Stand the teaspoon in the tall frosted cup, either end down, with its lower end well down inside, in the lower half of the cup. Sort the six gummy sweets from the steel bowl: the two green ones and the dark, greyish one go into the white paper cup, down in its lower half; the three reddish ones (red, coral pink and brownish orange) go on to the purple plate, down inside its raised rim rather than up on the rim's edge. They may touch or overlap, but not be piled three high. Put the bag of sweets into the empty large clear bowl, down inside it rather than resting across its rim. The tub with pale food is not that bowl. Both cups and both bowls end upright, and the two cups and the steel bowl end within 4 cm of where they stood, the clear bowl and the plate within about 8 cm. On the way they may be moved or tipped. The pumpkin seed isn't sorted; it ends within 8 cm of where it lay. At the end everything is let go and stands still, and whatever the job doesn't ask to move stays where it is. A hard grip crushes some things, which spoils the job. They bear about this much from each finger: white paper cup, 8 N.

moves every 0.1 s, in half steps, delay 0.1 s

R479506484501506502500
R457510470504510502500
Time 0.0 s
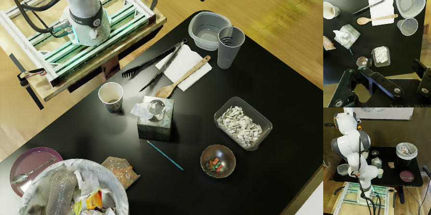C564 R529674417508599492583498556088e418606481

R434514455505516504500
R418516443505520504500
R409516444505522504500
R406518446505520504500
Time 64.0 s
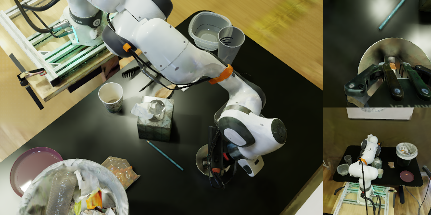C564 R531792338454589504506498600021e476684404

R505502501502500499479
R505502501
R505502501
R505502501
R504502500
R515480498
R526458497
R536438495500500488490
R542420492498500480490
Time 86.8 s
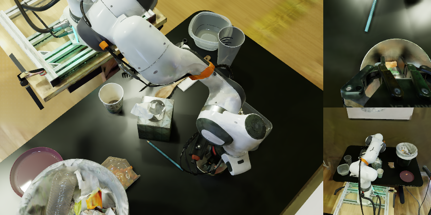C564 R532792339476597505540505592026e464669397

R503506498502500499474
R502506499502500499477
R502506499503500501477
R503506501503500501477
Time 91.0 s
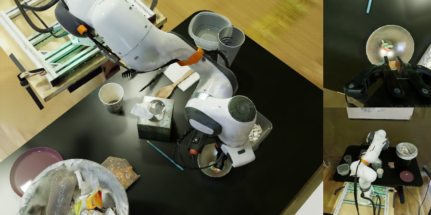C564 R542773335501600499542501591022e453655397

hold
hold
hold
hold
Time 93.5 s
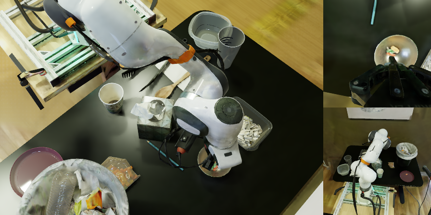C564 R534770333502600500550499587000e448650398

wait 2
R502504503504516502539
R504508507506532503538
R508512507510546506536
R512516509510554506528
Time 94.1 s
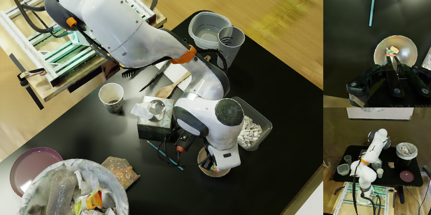C564 R534771334501600503559497581020e450650398

R516520507510556506519
R515522505511558507511
R513524506511558507500
R512526505511558507500
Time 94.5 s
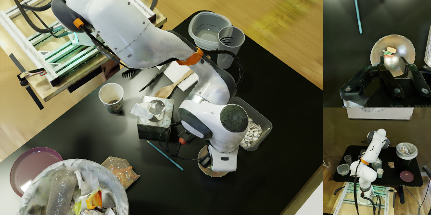C564 R535773336499600509578495563039e453653398

R512532505511560507500
R513538506511560507500
R511556507508550507500
R508568509506538506500
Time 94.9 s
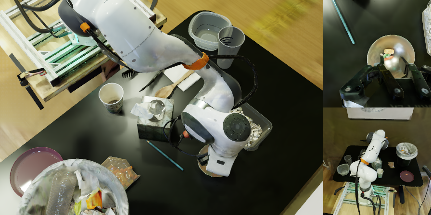C564 R537776337499599514590495542039e456656398

R504562507505526504500
R504554502501516502500
R506544499500512500500
R506536494497510499500
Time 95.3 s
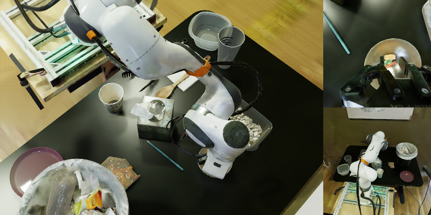C564 R537785339498599517595496532039e459661397

R508532493496508498500
R509530495496508498500
R507528496496506498500
R506526494496506498500
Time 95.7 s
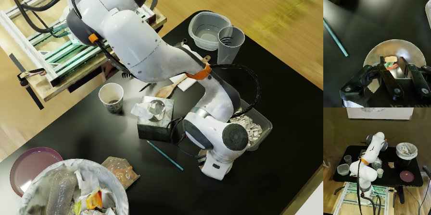C564 R537788340498598517595496532039e459663396

R506524494496506498500
R508524493496506498500
R508524493496506498500
R508524493496506498500
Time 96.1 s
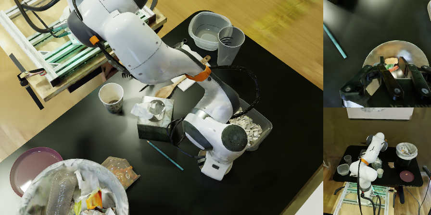C564 R537790340498598517595496532039e460665396

R506524494496506498500
R506524494496506498500
R505522493496506498500
R505520493496506498500
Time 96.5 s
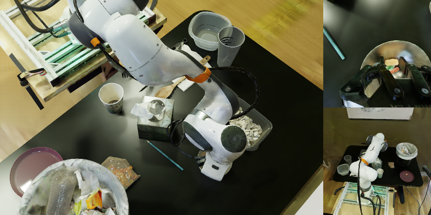C564 R537792340498598518595496531039e460666396

R505516493496506498500
R503516494496506498500
R504516495496506498500
R504516495496506498500
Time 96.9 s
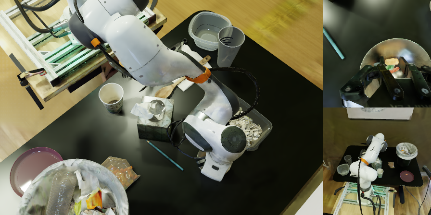C564 R537792340499598517595496531039e460666396

R501516497
R500514500
R501514502
R499514503
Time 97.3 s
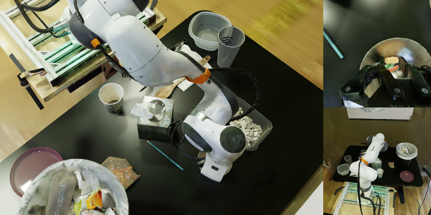C564 R538793339500599516595495529039e460666396

R499514503
R499514503498500501461
R499514503498500501461
R499512503498500501464
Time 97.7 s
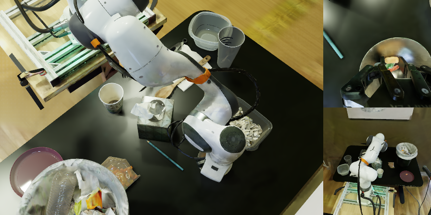C564 R538793339500599516596495529032e460666396

R498510504499500503473
R495508503499500503477
R495508503499500503477
R495508503499500503477
R495508503
R495508503
R495508503
R495508503
R496484500
R495458496
R496430486494498501490
R499402478489498502490
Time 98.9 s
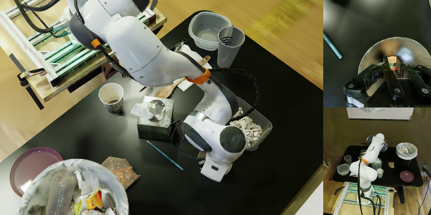C564 R538793339500599516596495529023e460666396

R501382467478498501490
R501372462470498504490
R493402476475498505490
R483434494482498506490
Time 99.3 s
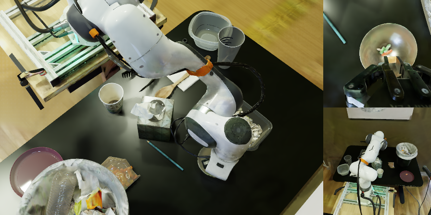C564 R542780332502600507596496529023e460660398

R477464504491498505490
R475480505494498506490
R477484504496498505490
R480482502496498505490
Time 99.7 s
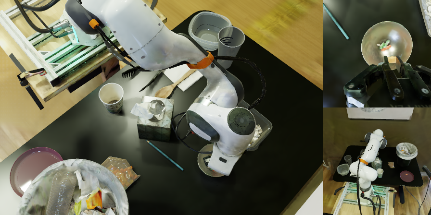C564 R541776332501600503596498529023e460656400

R484480505
R489482504
R490488503
R494496501
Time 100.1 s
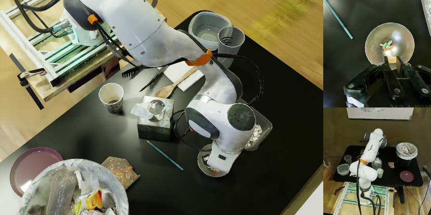C564 R540774332500600501595500530023e459653401

hold
R502506499
R504506500
R506504499
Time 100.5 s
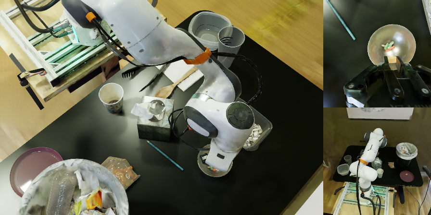C564 R538773332499600501595501530023e459652401

R506504499
R506504499
R506504499
R506504499
R506504499
R506504499
R506502499
R505502497
R505500497
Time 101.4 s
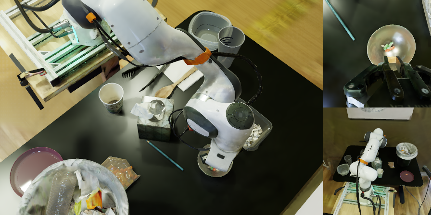C564 R539774333499600501595500530023e459652401

R504500495
R502500496
hold
hold
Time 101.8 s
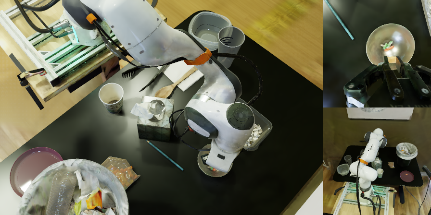C564 R539774332500600501595500530023e459653401

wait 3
R474488503500502500490
R451478508500506500490
R425466511500508500490
R406456518500510500490
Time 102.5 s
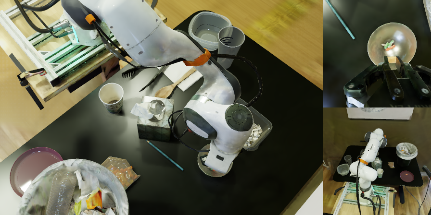C564 R537774331500600501596500529023e458652401

R395450526500512500490
R391450536500512500490
R389454544500514500490
R389458548502514499490
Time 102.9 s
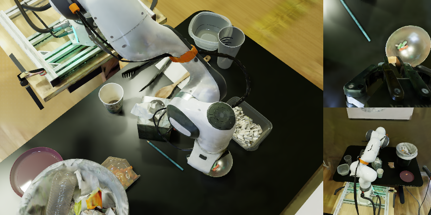C564 R525769330499600500597501525023e451644402

R389462551502516499490
R389466551501516497490
R390468550501516497490
R388470549501514497490
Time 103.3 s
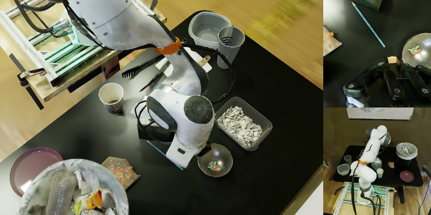C564 R511766332499600500598501520023e444636406

R389472548501514497490
R388474547501514497490
R387474545501512497490
R389476544501512497490
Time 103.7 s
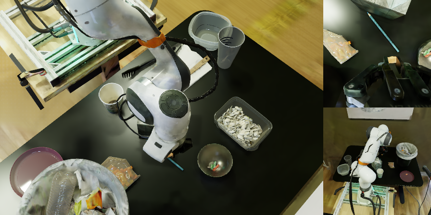C564 R497764335499600500599501513023e438629410

R388478542499512498490
R390480541499512498490
R389482539499512498490
R388482538499512498490
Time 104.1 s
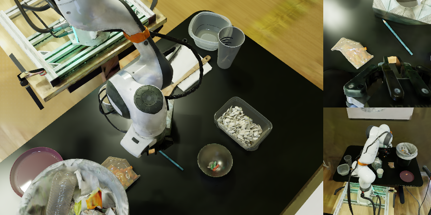C564 R483763338499600501600501508023e432624414

R387484536499512498490
R386486534499514498490
R387488533499514498490
R389490532499514498490
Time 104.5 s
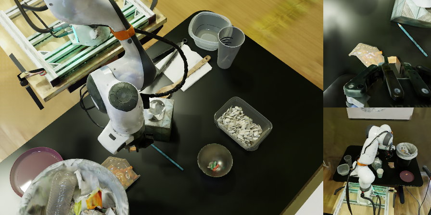C564 R468762340499600501600501503023e428620418

R390492529496512498490
R392492528496512498490
R392496526496512498490
R392496526499514498490
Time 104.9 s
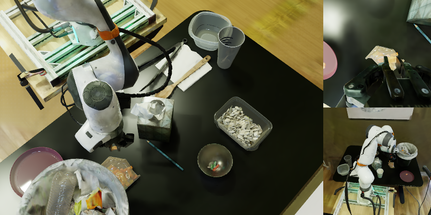C564 R454763341499600501600501498023e424618421

R395500522499514498490
R395502519499514498490
R398504515496514498490
R400508514496514498490
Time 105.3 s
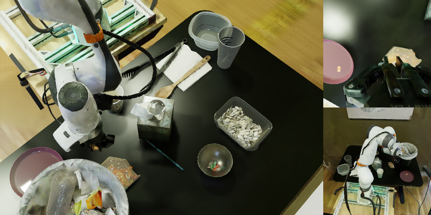C564 R439764341499600501600501492023e420618422

R400512512496512498490
R403518508498512497490
R406524501498514497490
R409532495498514497490
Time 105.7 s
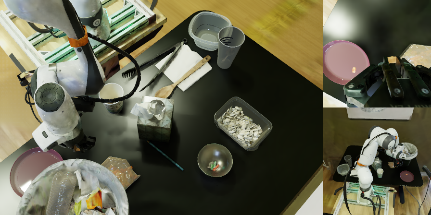C564 R424766341499600500599501487023e416618422

R414538483498514497490
R416544475498514497490
R421550463498512497490
R423554459498512497490
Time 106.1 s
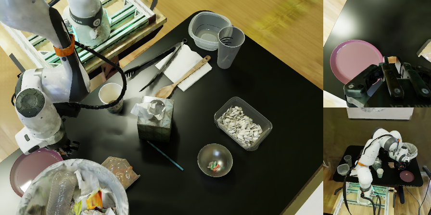C564 R412771339499600500598501481023e412621419

R430560451498512497490
R438562448498512497490
R454548457499510498490
R463548464499508498490
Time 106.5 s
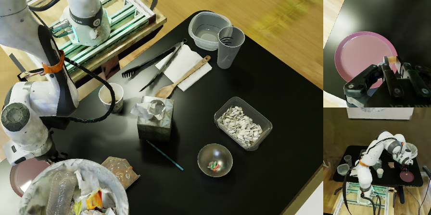C564 R402779332499600501597501476023e407629411

R468544470499508498490
R471540473497508499490
R475532480497506499490
R480530486
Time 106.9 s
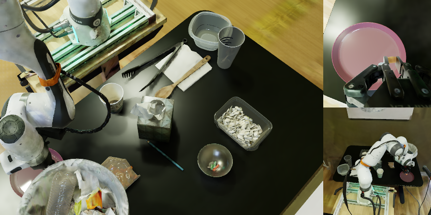C564 R399785329500600501597500474023e405634407

R486526492
R488524495
R487522498
R487522498
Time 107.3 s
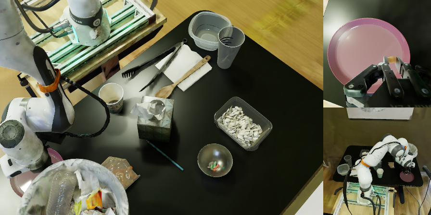C564 R399789328500600501596500473023e404637405

R487520498
R487520498
R487514498
R487508498
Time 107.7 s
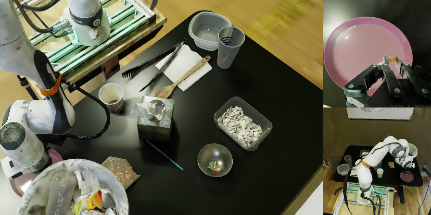C564 R399792327501600501596500473023e404639403

R488502500498502501516
R487500501498502501516
R489498502498502501516
R494498501500502500510
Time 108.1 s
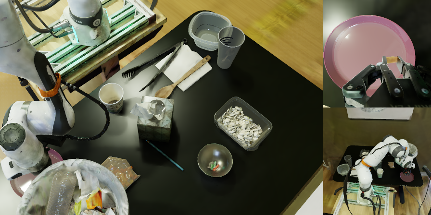C564 R398793327500600500596500473033e404640403

hold
R502498503
R502498503
hold
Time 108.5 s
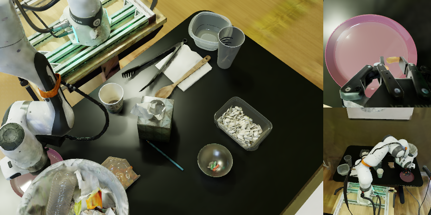C564 R397793327500600500596500472039e404640402

hold
hold
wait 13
R503468505500498500489
R505440509500496500489
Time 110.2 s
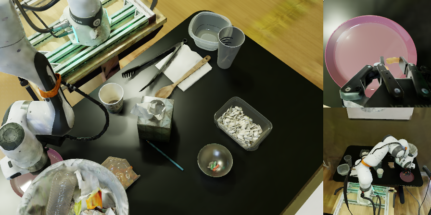C564 R397792327500600500596500472038e405639403

R524408533501482502491
R543386554503470501500
R566382570504462500500
R578386578504458500500
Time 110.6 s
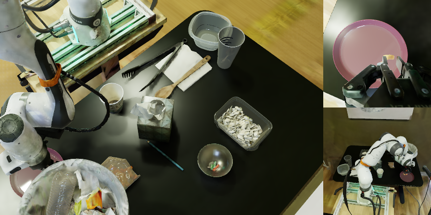C564 R400782330499600500598501481027e407632409

R578404570505462501500
R576422562505464501500
R575438549504468502500
R576450539503468501500
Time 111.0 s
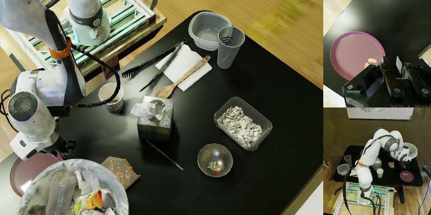C564 R412768339499600502600501501027e412620420

R581458532503470501500
R584462525503470501500
R590468519502470503500
R591472514502470503500
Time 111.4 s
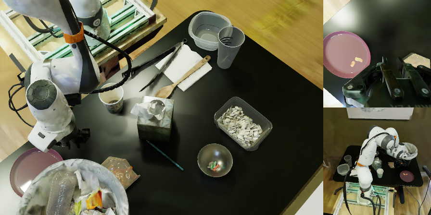C564 R424762344498600503599501516027e417616426

R594476510502470503500
R591480505502468503500
R591484501502468503500
R589488497500468504500
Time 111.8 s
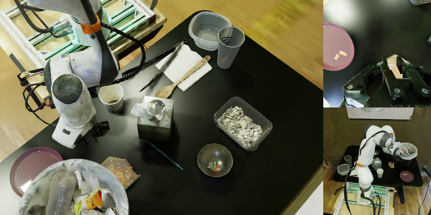C564 R438760346497600504595501531027e421614428

R590492492500468504500
R589494485500468504500
R590498480500468504500
R593502473500468504500
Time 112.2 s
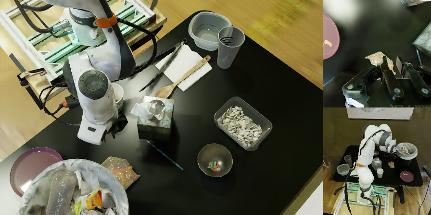C564 R452758348496600504589502545027e425614428

R596510470500468504500
R599516468502468503500
R600520465502468503500
R599522463502470503500
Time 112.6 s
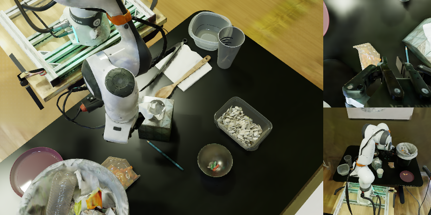C564 R465758348494600503581504558027e429615426

R601524462502470503500
R601526462502470503500
R602528461499468503500
R603530458499468503500
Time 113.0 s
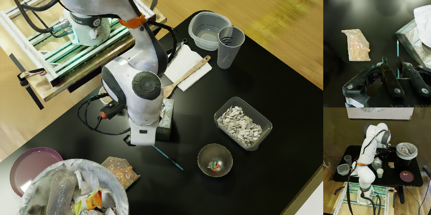C564 R479760347492600503571504570027e432619420

R603532458499468503500
R603532458500470504500
R603534458500470504500
R603534458499470503500
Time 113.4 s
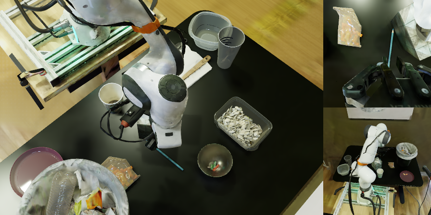C564 R492763345490599501559505580027e437624415

R604536456499470503500
R604538456499470503500
R604538456499470503500
R604540456499470503500
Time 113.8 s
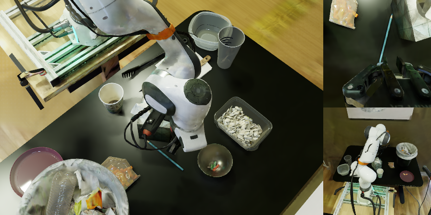C564 R506765343489599500546505589027e443631410

R604542456499470503500
R602542457499470503500
R576536460499480503500
R570534461498482504500
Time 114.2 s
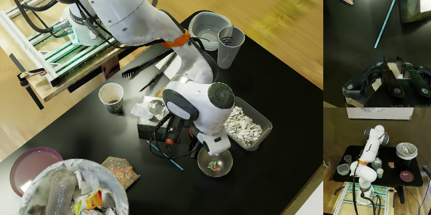C564 R521769341488599499531505595027e450639406

R564532463497482502500
R562530464497482502500
R551526468497488502500
R545526469497490502500
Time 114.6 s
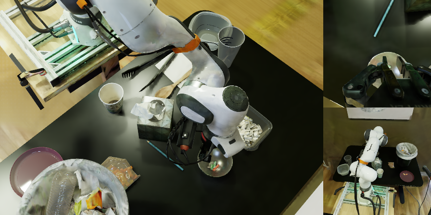C564 R527771340488599498523505597027e454644404

R538524471497492502500
R536524470497492502500
R532522472497492502500
R531522473497492502500
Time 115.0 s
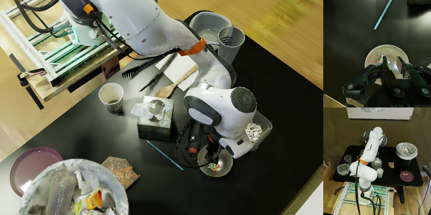C564 R532773339488599497519505598027e457647403

R528522472497494502500
R528520472497494502500
R526520473497496502500
R520518475
